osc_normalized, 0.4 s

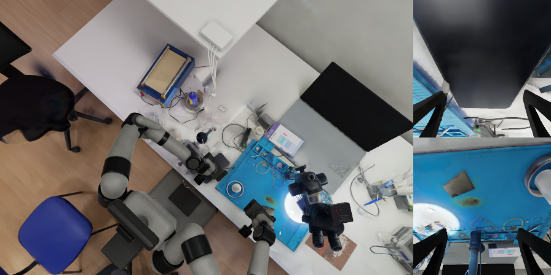R 319 -318 159, 32 0 -95, 0 100 0, 79. L 353 -36 27, 36 -4 -93, 10 99 0, 89. Camera 200 -108 1433, 16 14 -98, 67 -74 0

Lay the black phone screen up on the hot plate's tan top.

[0.000, 0.000, 0.000, 0.000, 0.000, 0.000, -0.77, 0.000, 0.002, -0.063, 0.000, 0.000, 0.000, -0.99]
